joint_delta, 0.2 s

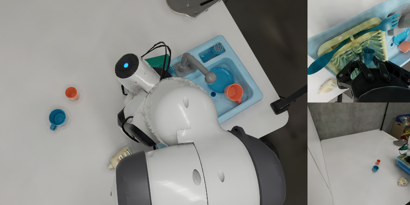R joints -22 41 3 -118 -42 146 -137, 484 -206 70, -20 -29 -94, -34 -87 34, 47. Camera 284 -49 1097, 22 -11 -97, -45 -89 0

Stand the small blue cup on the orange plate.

R500497500496500501501460
